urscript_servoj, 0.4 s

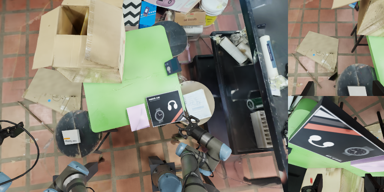R joints -123 -94 -151 -1 142 107, 337 -431 167, 62 53 -58, -73 67 -16, 66. L joints -45 -55 -110 -85 73 40, 376 378 461, 47 1 -88, 3 -100 0, 87. Camera 286 -150 1270, 20 -7 -98, -10 -99 5
servoj([-2.1402, -1.6404, -2.6368, -0.0181, 2.4832, 1.8686]) # right
rq_move(62) # right
servoj([-0.7817, -0.9596, -1.9133, -1.4794, 1.2696, 0.6969]) # left
rq_move(1) # left

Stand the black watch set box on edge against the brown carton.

servoj([-2.1701, -1.8412, -2.6779, 0.2820, 2.5247, 1.6046]) # right
rq_move(61) # right
